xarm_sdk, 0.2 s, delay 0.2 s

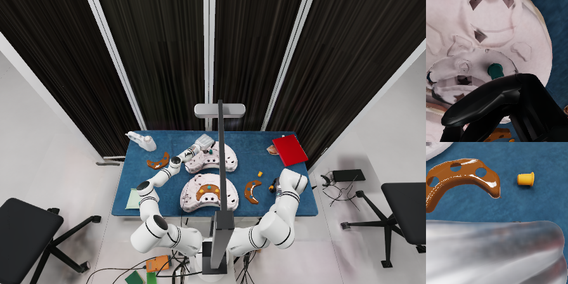R 358 -354 21, 27 51 -82, 88 -47 -1, 16, tips -12 96 112, -28 114 139, -35 81 101, -52 80 94, -58 82 63. L 567 27 112, 2 -35 -94, 73 -64 26, 24, tips 8 93 120, 24 114 144, 29 81 93, 42 77 76, 60 72 74. Camera -174 23 1278, 56 -1 -83, 1 -100 2
right.set_servo_cartesian([358.3, -353.5, 21.4, -179.6, -35.0, 61.6])
right.set_gripper_position(135)
right.move_thumb(-12.5, 95.6, 112.4)
right.move_index(-28.4, 113.7, 139.5)
right.move_middle(-34.8, 80.7, 100.6)
right.move_ring(-52.1, 79.5, 94.0)
right.move_little(-58.3, 82.0, 62.6)
left.set_servo_cartesian([566.9, 26.6, 111.9, 164.5, 14.0, 44.8])
left.set_gripper_position(204)
left.move_thumb(8.1, 93.3, 120.5)
left.move_index(24.0, 113.8, 144.3)
left.move_middle(29.4, 80.9, 92.5)
left.move_ring(41.7, 77.4, 76.0)
left.move_little(60.2, 72.3, 73.6)

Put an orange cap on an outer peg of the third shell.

right.set_servo_cartesian([366.7, -341.7, 45.4, -180.2, -35.2, 64.4])
right.set_gripper_position(0)
right.move_thumb(-12.5, 95.6, 112.5)
right.move_little(-58.3, 82.0, 62.7)
left.set_servo_cartesian([544.9, 76.9, 112.9, 166.3, 14.1, 46.1])
left.set_gripper_position(288)
left.move_thumb(8.2, 93.1, 120.8)
left.move_index(24.0, 114.0, 144.4)
